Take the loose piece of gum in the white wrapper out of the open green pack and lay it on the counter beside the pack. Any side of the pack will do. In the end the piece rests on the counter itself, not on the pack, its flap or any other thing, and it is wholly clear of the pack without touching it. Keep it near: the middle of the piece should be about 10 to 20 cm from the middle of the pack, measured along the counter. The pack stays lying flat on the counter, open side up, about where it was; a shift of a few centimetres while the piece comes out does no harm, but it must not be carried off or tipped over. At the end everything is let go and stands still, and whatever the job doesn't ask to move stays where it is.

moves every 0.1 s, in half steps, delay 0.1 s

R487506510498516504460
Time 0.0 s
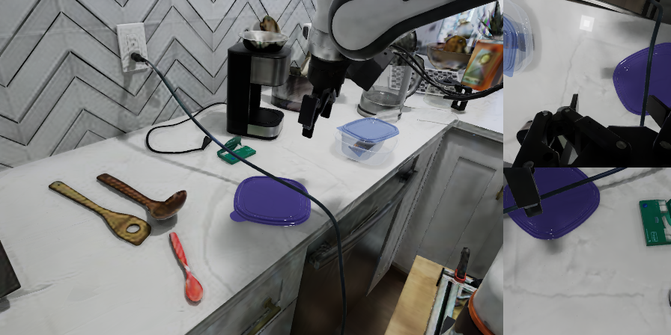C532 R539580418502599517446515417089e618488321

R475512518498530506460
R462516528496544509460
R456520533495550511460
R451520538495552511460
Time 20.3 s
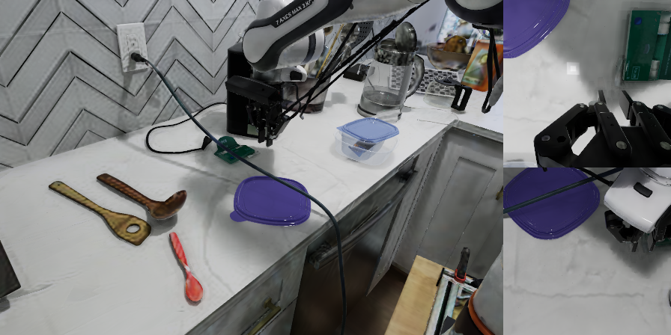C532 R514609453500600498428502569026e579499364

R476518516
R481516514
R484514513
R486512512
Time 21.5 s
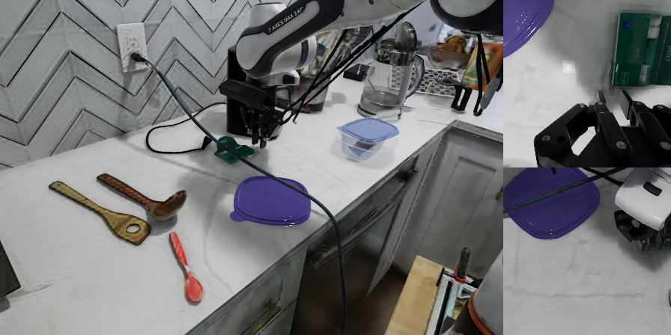C532 R510611456500600500427500569026e577501365

R503498499
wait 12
R503508493
R506516490
R507520488
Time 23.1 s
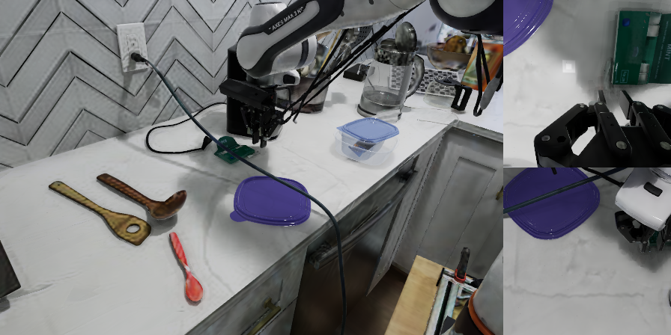C532 R511611456500600500427500569026e577501365

R506524490
R502524494
R502524496
R501524498
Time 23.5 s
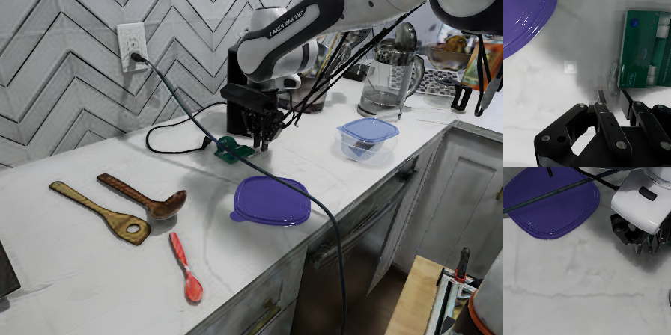C532 R512614454501600500427501569026e577501365

R498524499
R497520501
R497516501
R497512503
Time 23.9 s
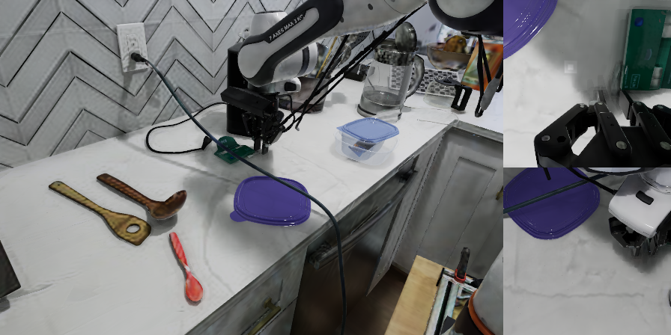C532 R512615454501600500427501569026e577501366

R497510503
R497510503
R497510503
R497510501
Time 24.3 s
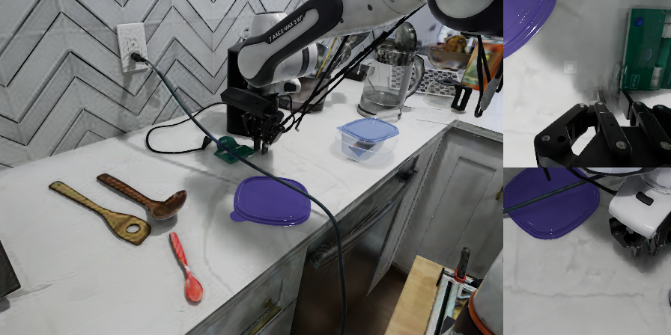C532 R512616454501600500427500569026e576502366

R498508499
R498504499
hold
hold
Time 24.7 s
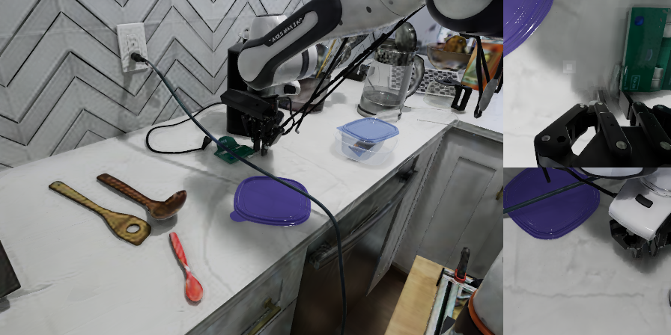C532 R512617455500600501427500569026e576502366

R498504499
R498506499
R498506499
R498506499
R498506499
R498506499
R498506499
R498506499
R498506499
R498506499
R498506499497500501474
R498506499497500501474
R501506498498500499477
R503506499498500499487
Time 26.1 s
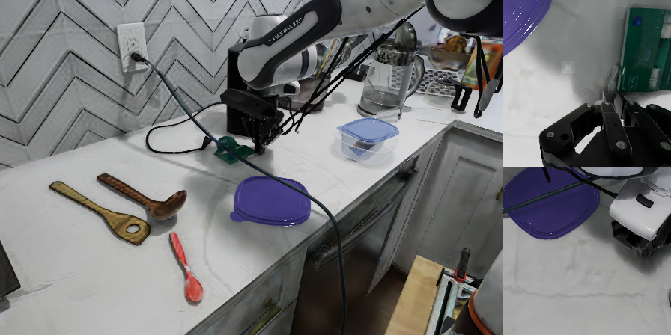C532 R511617455500600501427499569011e576502366

R503506497498500499491
R503506497498500499491
R503506497498500499491
R503506497
R503506497
R503506497
R503506497
R503506497
R503506497
R503506497
R503506497
R503506497
R503506497
R503506497
R503506497
R506496496
R509484495
R537482489
R563480483
R565480484
R576480480
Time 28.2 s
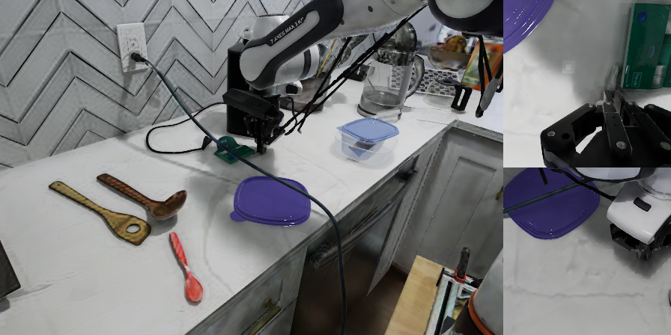C532 R514617455500600501427499568009e577501366

R572480478
R568480477
R562482476
R552482479
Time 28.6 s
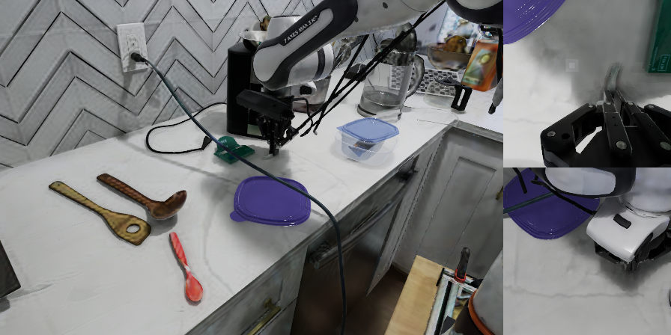C532 R522617454500600500427500569009e581499363

R545484482
R537486483
R535488484
R534490486
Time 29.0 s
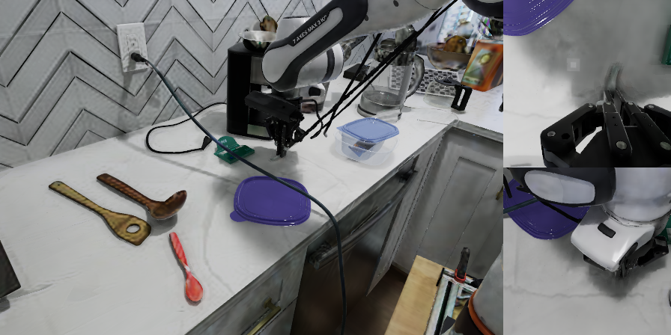C532 R527617452500600500427500568009e583497361

R536490487
R531494487
R527498487
R524498489
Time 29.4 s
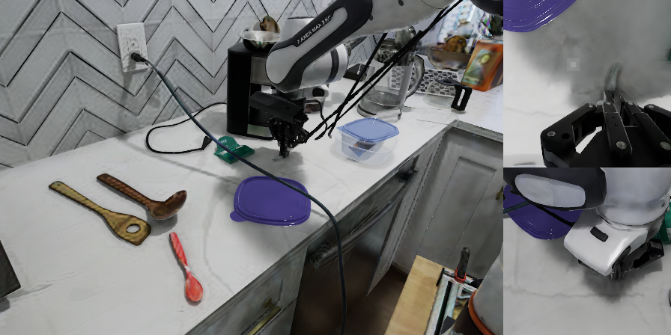C532 R528617452499600501427499568009e584496361

R522498490
R522498490
R522498490
R522498490
R522498490
R522498490
R522498490
R519494491499500497531
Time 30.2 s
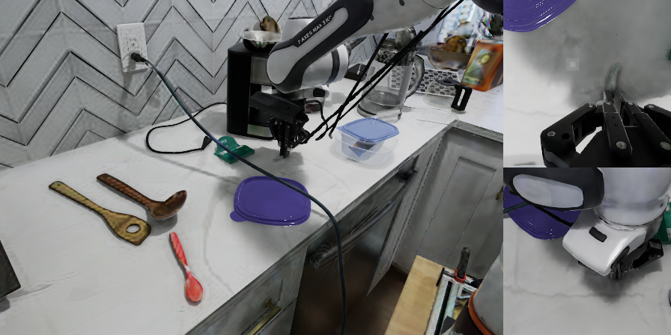C532 R528617452499600501427499568009e584496360

R515492491499500497531
R515476491499500497530
R515462491499500497519
R514424493499500497510
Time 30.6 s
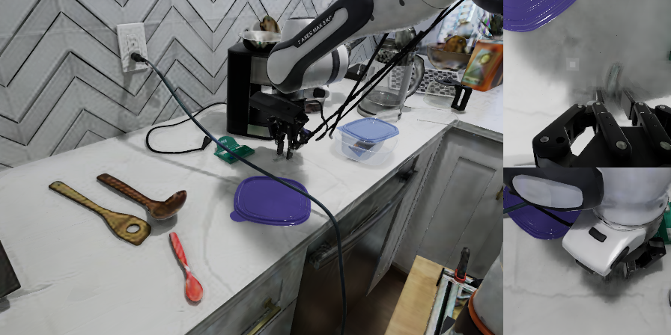C532 R529617452499600501427499568035e584496360

R514388493
R513358495
R512342496
R514378497
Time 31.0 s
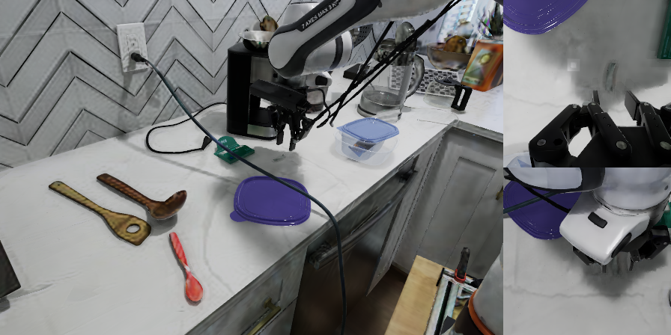C532 R528607451499600500427499568040e587494357

R514418497
R516454498
R518474499
R515478500
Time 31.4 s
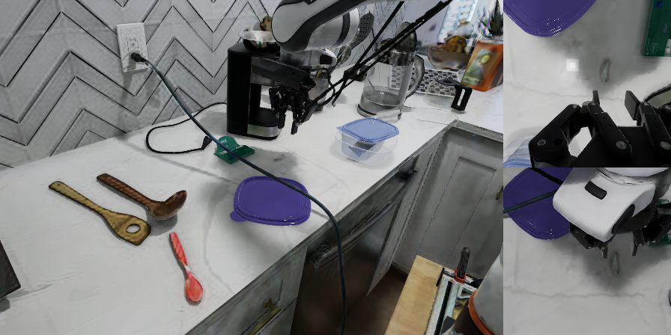C532 R528597451498600500427498568040e590492354

R515476500
R513476501
R508478501
R504484500
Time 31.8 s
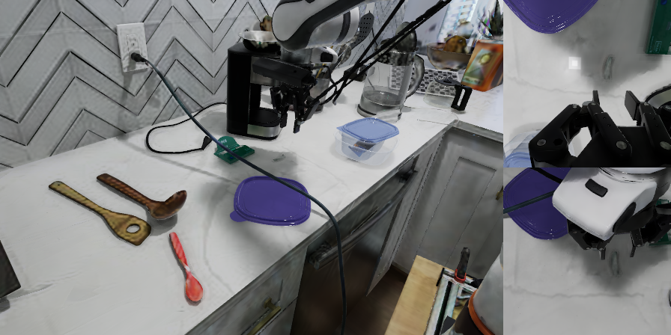C532 R530595451500600500426500568040e590492353

R503492499
hold
hold
R500504500
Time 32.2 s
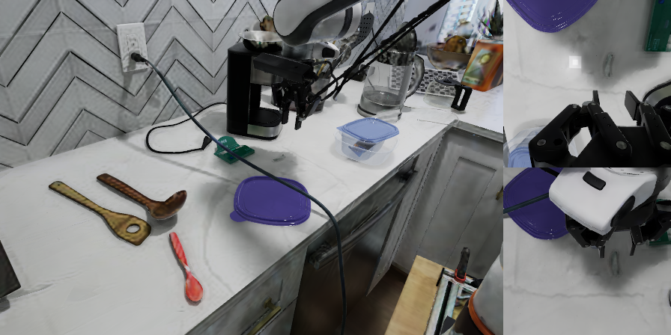C532 R530593451500600501427500568040e590492353

R500504500
R498504499
R498504499
R498504499
R498504499
R498504499
R498504499
R498504499
R500504500
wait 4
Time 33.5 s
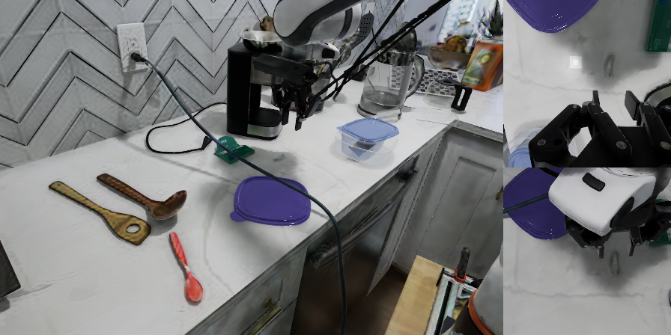C532 R530594451501600500427500568040e590492353

hold
hold
hold
hold
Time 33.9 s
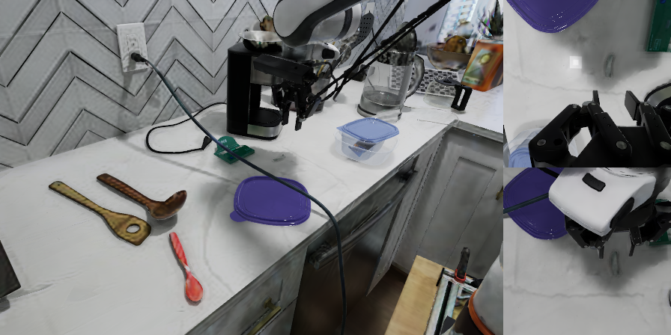C532 R530594451501600500427500568040e590492353

hold
hold
hold
hold
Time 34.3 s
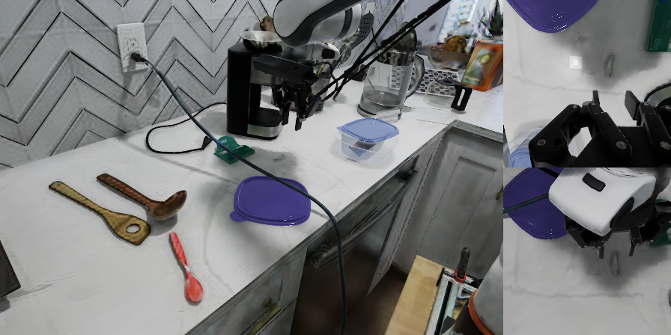C532 R530594451501600500427500568040e590492353

hold
hold
hold
hold
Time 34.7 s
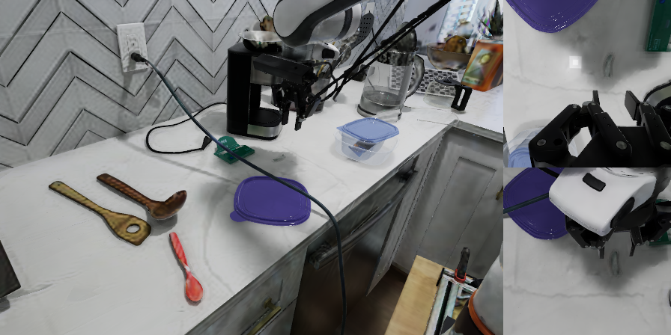C532 R530594451500600500427500568040e590492353

done
